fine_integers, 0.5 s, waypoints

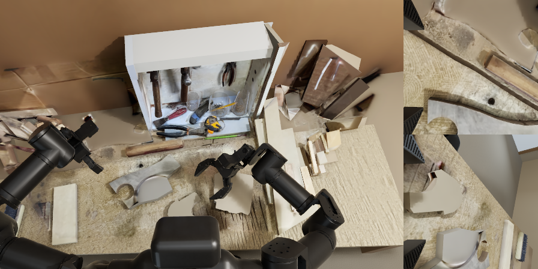R 339 -45 89, -41 70 -58, 86 50 0, 108. L 458 387 120, 10 -11 -99, -76 -65 0, 108. Camera -30 -35 1223, 48 -2 -88, -2 -100 1
33932,-4535,8914,-11204,-19475,-5763,10780,45823,38657,11980,27944,-12826,2088,10780

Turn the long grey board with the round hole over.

33930,-4526,8902,-11190,-19470,-5770,10754,50813,20846,7758,27696,-13196,2382,10766
